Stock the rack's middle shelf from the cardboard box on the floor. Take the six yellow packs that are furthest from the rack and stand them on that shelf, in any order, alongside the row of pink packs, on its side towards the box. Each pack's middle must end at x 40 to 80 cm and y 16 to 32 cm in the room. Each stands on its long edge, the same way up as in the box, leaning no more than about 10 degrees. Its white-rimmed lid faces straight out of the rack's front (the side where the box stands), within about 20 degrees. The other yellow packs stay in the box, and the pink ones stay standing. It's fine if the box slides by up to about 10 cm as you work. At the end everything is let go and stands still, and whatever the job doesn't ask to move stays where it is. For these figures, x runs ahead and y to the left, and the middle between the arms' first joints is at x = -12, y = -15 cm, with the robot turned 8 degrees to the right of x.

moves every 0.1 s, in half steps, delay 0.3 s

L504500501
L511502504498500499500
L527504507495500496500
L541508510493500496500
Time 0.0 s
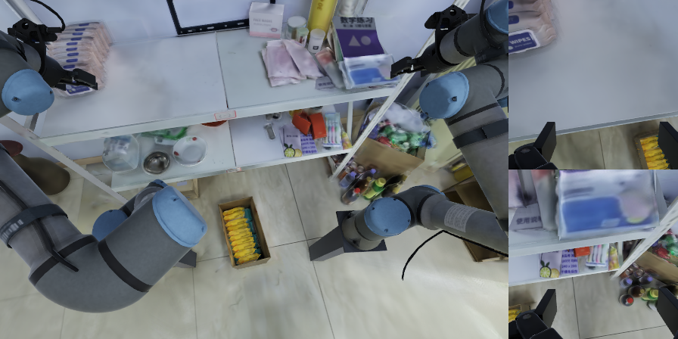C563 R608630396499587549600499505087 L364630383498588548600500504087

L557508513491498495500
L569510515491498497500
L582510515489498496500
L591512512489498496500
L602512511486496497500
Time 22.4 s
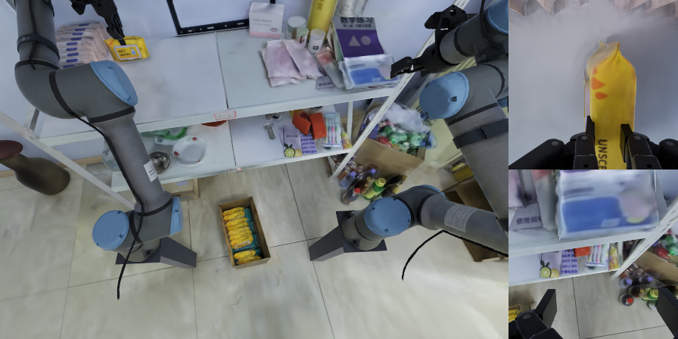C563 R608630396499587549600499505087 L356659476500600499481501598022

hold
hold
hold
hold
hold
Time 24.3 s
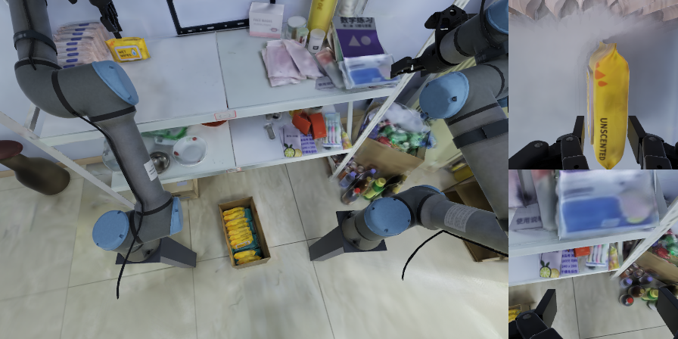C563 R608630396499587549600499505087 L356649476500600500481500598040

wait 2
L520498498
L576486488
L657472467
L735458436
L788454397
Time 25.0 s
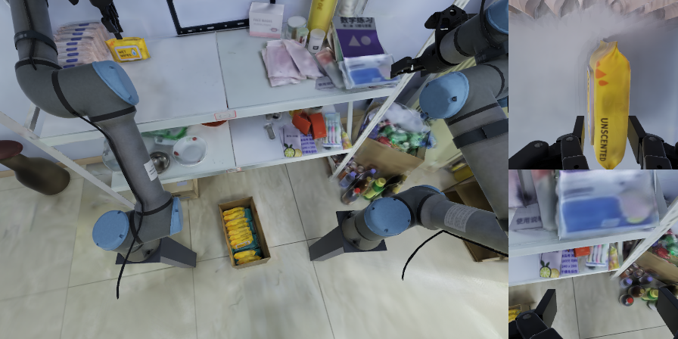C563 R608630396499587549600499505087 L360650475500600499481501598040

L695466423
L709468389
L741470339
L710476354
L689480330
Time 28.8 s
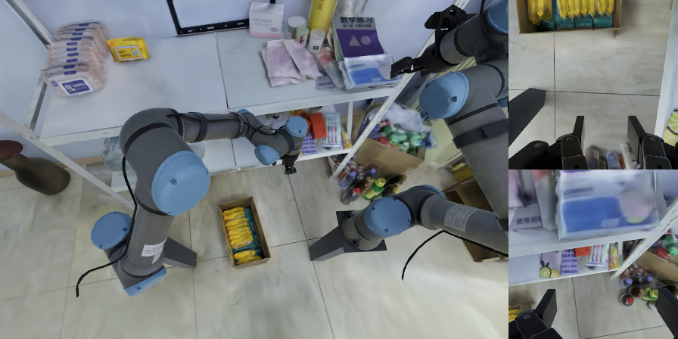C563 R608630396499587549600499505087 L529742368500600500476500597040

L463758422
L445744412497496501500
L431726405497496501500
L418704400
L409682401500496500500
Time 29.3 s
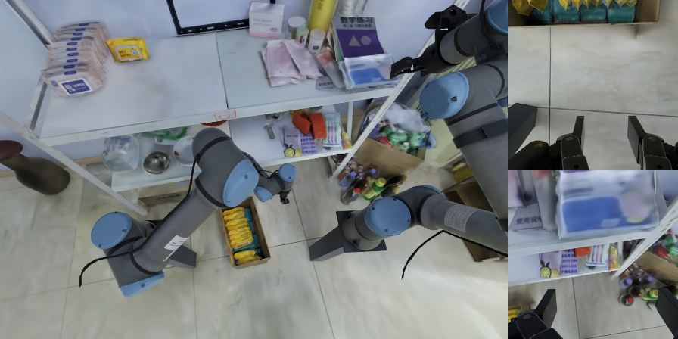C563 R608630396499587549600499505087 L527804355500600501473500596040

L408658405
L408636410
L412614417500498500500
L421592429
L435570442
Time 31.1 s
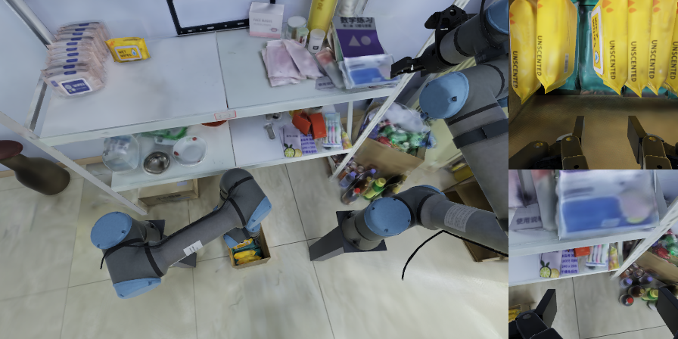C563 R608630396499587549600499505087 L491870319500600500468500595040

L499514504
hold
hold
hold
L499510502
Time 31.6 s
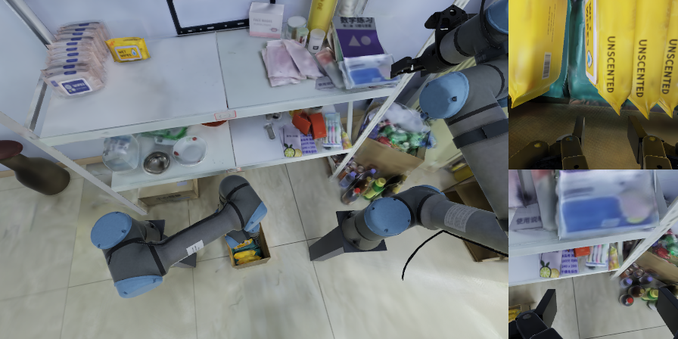C563 R608630396499587549600499505087 L491884322500600500464500593040

L501522503
L500530500
L498528499
L498524499
L498522499
L496518494
L491516489499504502500
L489510483
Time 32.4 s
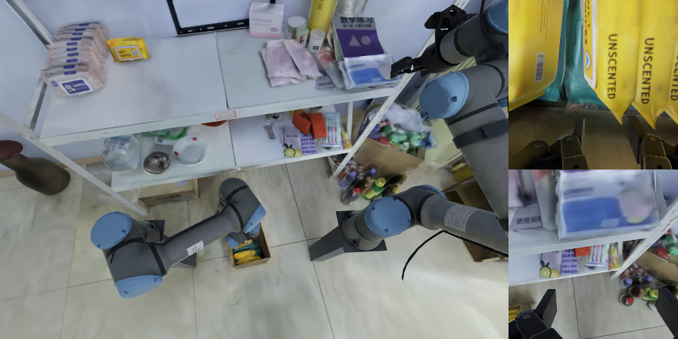C563 R608630396499587549600499505087 L491890322501600500464500593040

L485506482500508500500
L482502485
L477502486500506500500
L477502488
L474502489500506500500
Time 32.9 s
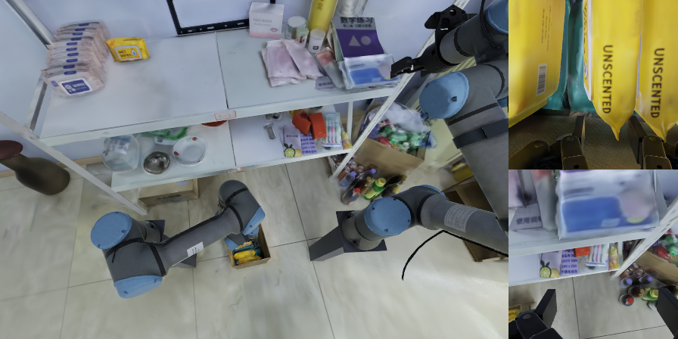C563 R608630396499587549600499505087 L489892319500600500467500594040

L473500491
L472500490500506500500
L472500488500504500500
L470502488500506500500
L481500494
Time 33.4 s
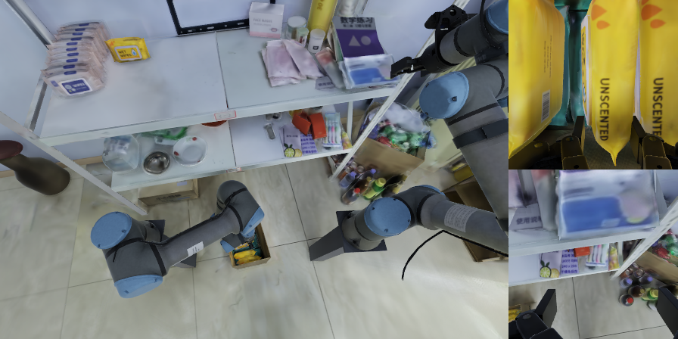C563 R608630396499587549600499505087 L483892317500600500471500596040

L481500494
L483500494500504500500
L483500494
L483502494
L484502492499502502500
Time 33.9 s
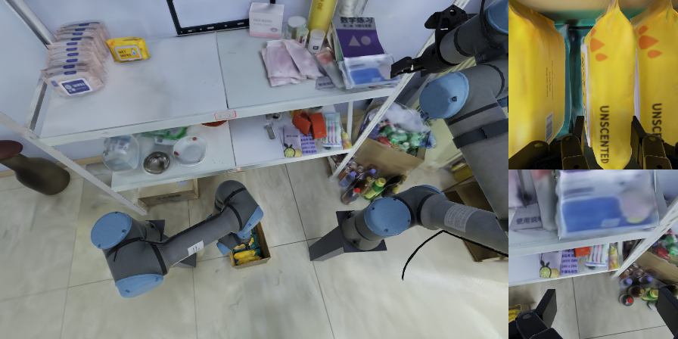C563 R608630396499587549600499505087 L478892315500600500474500596040

L482502492
L483500494500504500500
L485500495
L491500497
L492500497
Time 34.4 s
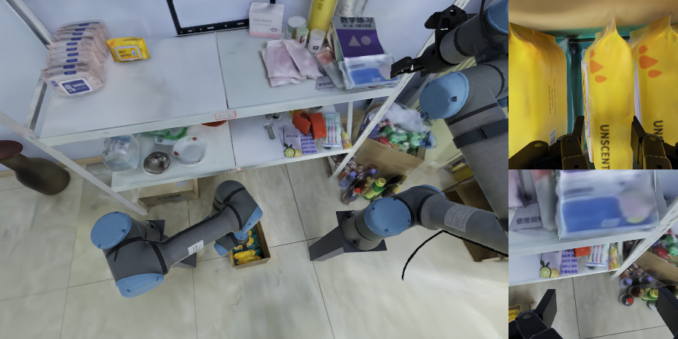C563 R608630396499587549600499505087 L475893314500600500476500597040

L492500497
L494500498500502500460
L496502499500502500460
L498502499500502500461
L498502499499500502475
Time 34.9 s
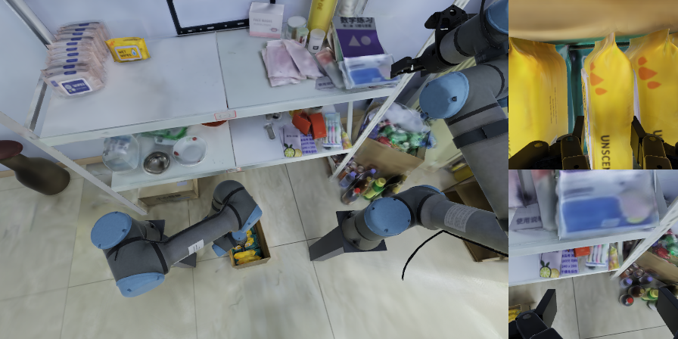C563 R608630396499587549600499505087 L473892313500600500477500597040

L498500499499500502477
L498500499500500500477
L498500499500500500477
hold
hold
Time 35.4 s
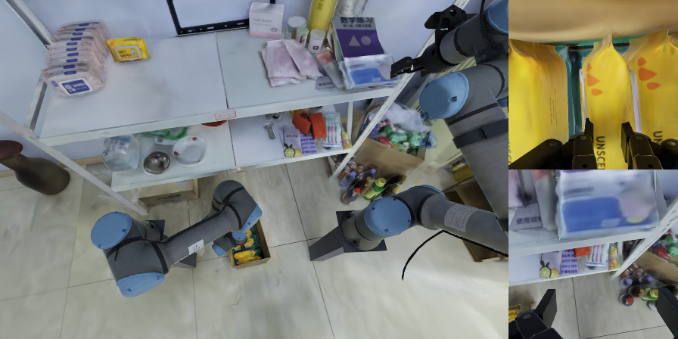C563 R608630396499587549600499505087 L473893313500600500477500597024

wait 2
L500494500
L500486500
L500476500
L502470501
L504480501
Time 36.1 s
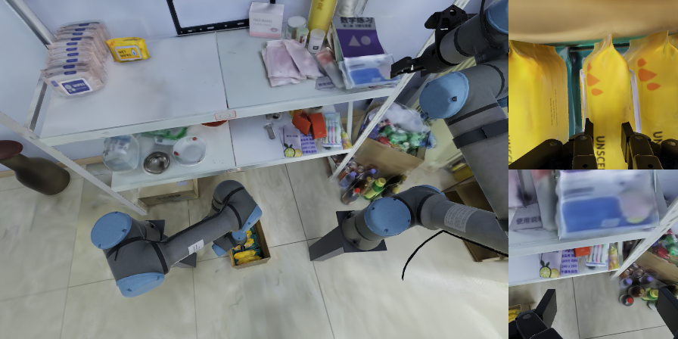C563 R608630396499587549600499505087 L472892313500600500478500597023

L503490503
L503498503
hold
hold
hold
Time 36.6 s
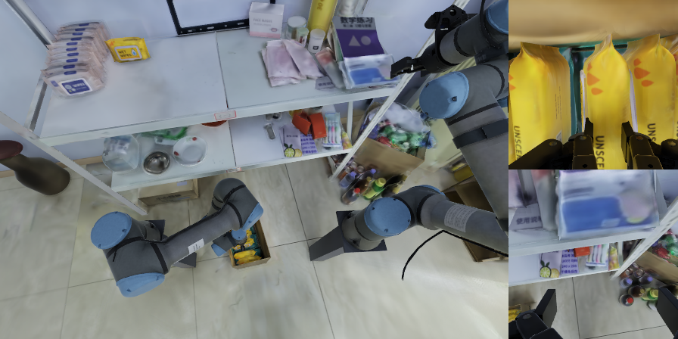C563 R608630396499587549600499505087 L472888313500600499477500597024

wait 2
L504484501
L508442503
L509388505
L508346503
L501334498
L496350492
L494396492
L497452495
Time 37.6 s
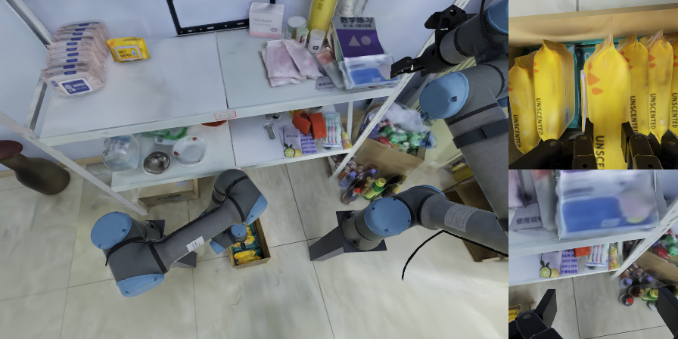C563 R608630396499587549600499505087 L473863313500600500477500597023

L501490498
hold
hold
hold
L502500501
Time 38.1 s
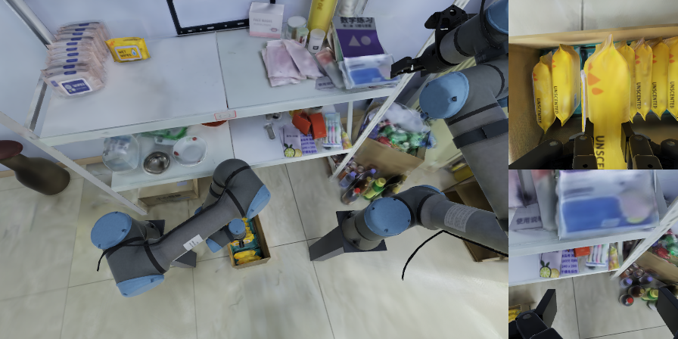C563 R608630396499587549600499505087 L473850312500600500477500597023

L512494508
L526484522
L544472538
L557460551
L569446564
L579432573
L584416581
L589400587
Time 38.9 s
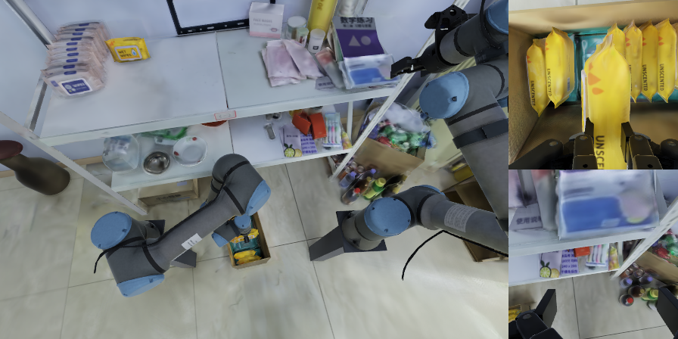C563 R608630396499587549600499505087 L481844319500600499477500597023

L592382590503502499490
L591364594
L586344595
L578324594
L569306589
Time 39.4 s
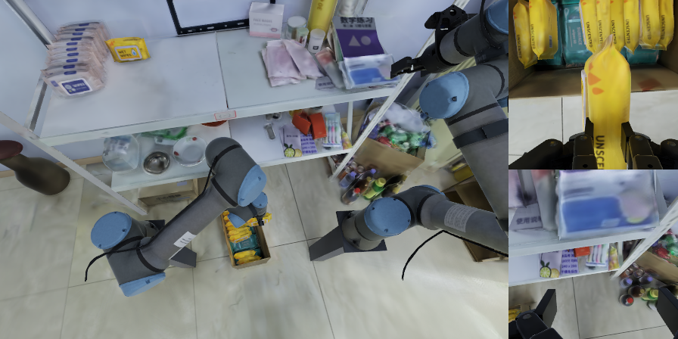C563 R608630396499587549600499505087 L503819340500600500478500598023

L556292583500502500490
L545278572
L528268560
L512260546
L495256534
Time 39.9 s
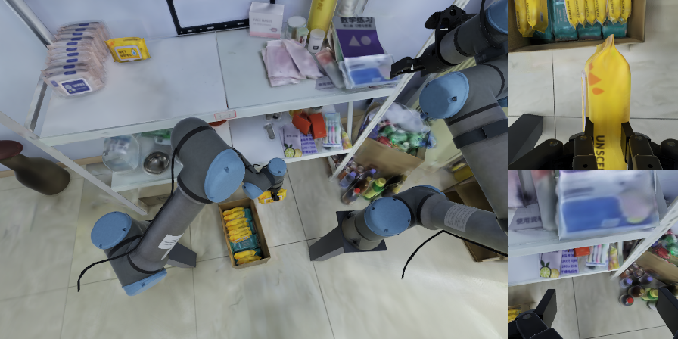C563 R608630396499587549600499505087 L516780358500600500479500598023

L481256519
L465260505500502500490
L451268490
L438278477
L431292466
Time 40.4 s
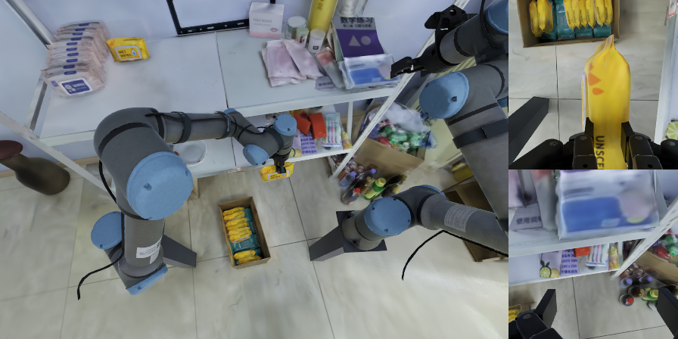C563 R608630396499587549600499505087 L517725366500600500479500598023

L424308455
L420328450501502498490
L419346445
L424366445
L430386445
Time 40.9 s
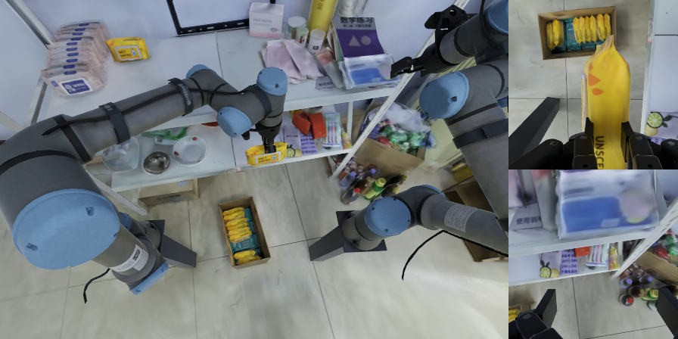C563 R608630396499587549600499505087 L500673357500600500480500598023

L437408449
L449428457
L462448468
L477470482
L490486492
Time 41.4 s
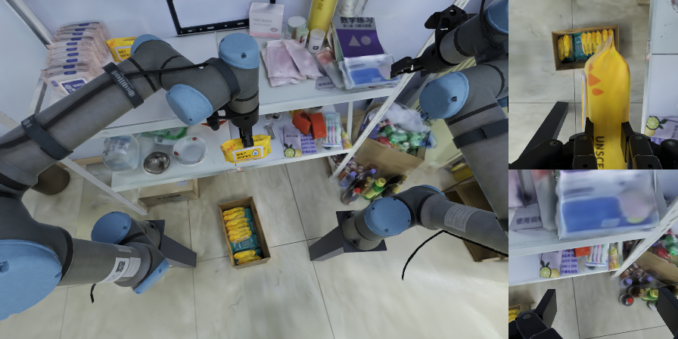C563 R608630396499587549600499505087 L485649346500600500481500598023

L498496499
hold
hold
hold
L499498515
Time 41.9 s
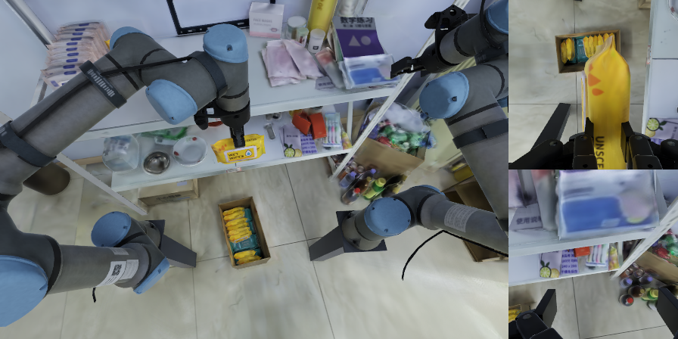C563 R608630396499587549600499505087 L481644343500600500481500598023

L494496555
L483492612
L465492672
L436492719
L399498755
L352502779
L393506679
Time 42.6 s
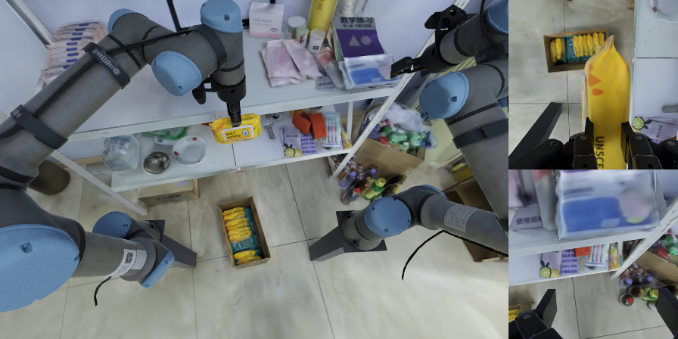C563 R608630396499587549600499505087 L477643366500600500481500598023

L362510677
L312516694
L330514670
L313520646
L274526643
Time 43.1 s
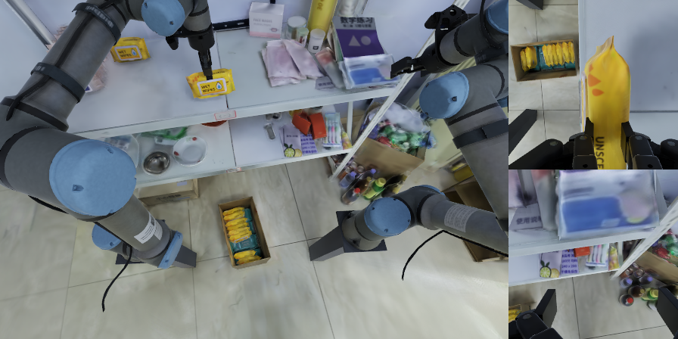C563 R608630396499587549600499505087 L448643416500600500481500598023

L298522622
L307524589
L292526577
L237534584
L298530548
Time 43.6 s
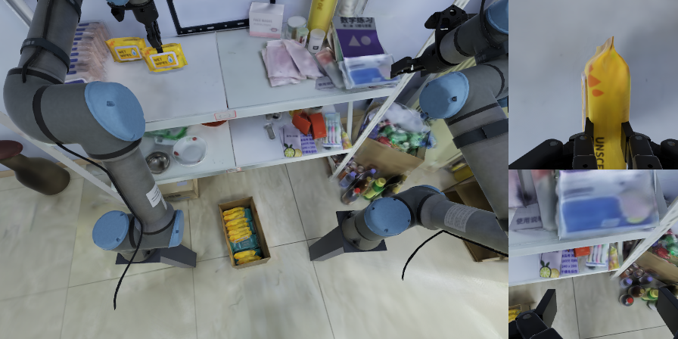C563 R608630396499587549600499505087 L402648450500600500481500598023

L374520523
L444510509
L489504502
hold
hold
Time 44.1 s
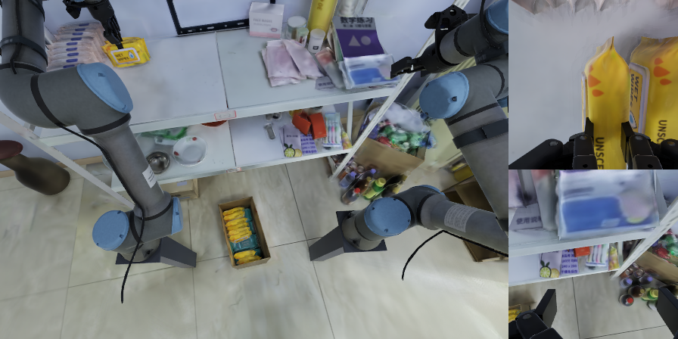C563 R608630396499587549600499505087 L360654462500600500481500598023

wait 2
L500508500
L500516500
L500520500
L500516500
L501512498
L501510498
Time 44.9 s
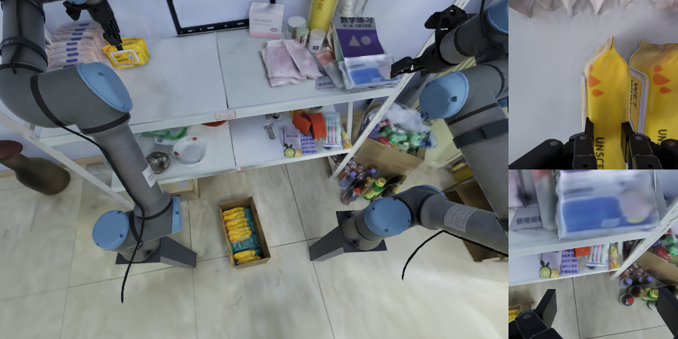C563 R608630396499587549600499505087 L359656462500600500481501598023

L501504498502500501518
L501500498502500501518
L501498498500500500518
L501498498500500500510
hold
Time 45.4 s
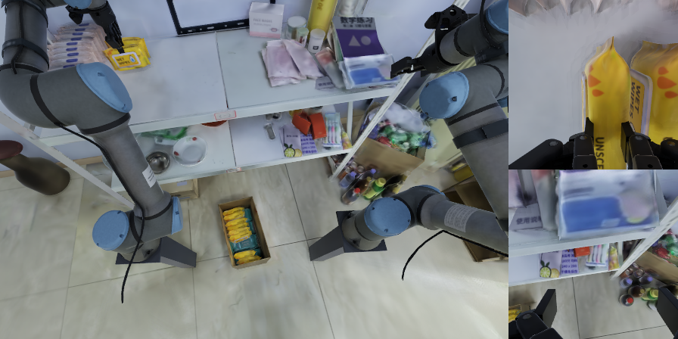C563 R608630396499587549600499505087 L359659463500600500481500598027

hold
hold
hold
hold
hold
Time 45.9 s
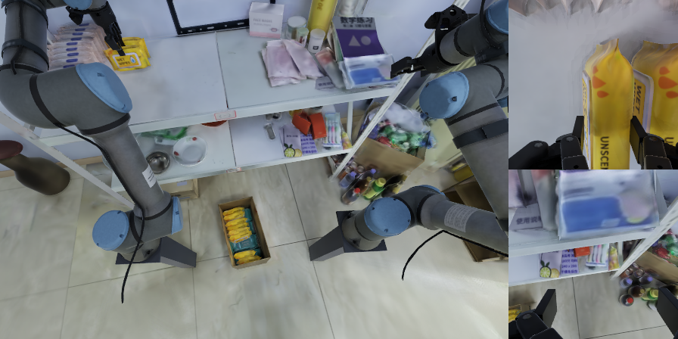C563 R608630396499587549600499505087 L359658462500600500481500598041

hold
L500488500
L500478500
L500470500
L500474500
L499474502
L499476502
L499486502
hold
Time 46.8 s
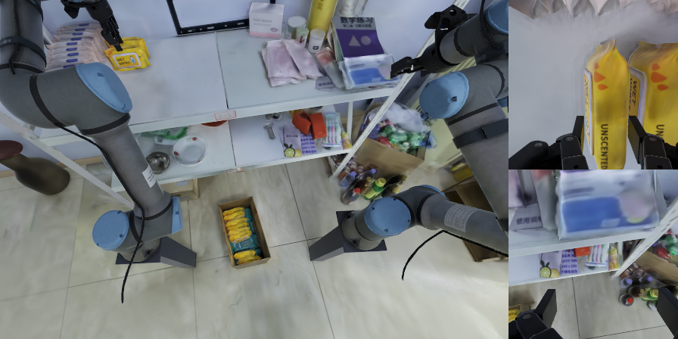C563 R608630396499587549600499505087 L359652462500600501481499598041

L500504500
L500504500
L500504500
L500504500
hold
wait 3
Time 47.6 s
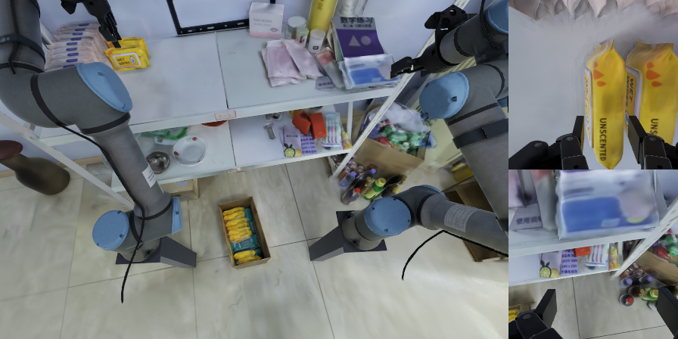C563 R608630396499587549600499505087 L359650462500600500481500598041

L515498499
L558492492
L622484478
L684474455
L731468429
L764466395
L780468359
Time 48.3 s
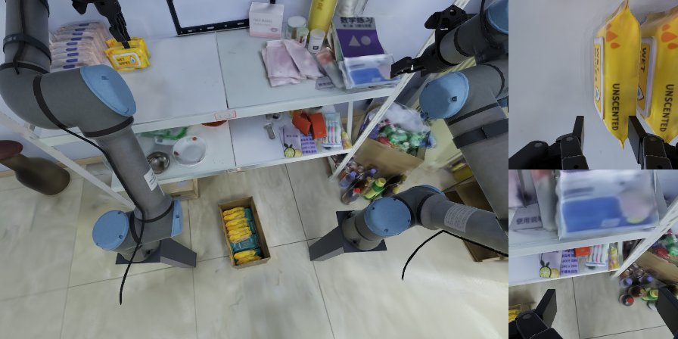C563 R608630396499587549600499505087 L373649460500600500481500598041

L678478398
L675480376
L691484335
L667486352
L641488341
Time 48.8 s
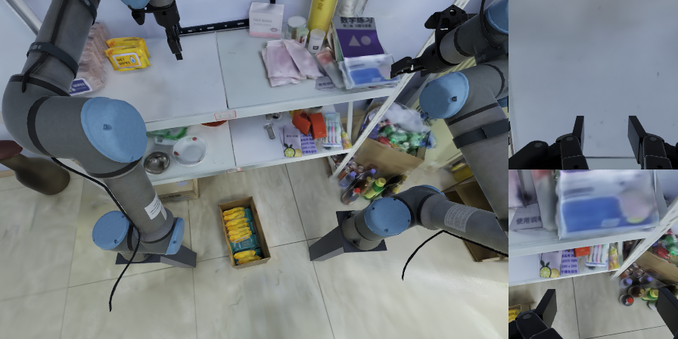C563 R608630396499587549600499505087 L426643436500600500481500598041

L642494307
L619494329
L591498332
L581502312
L592506254
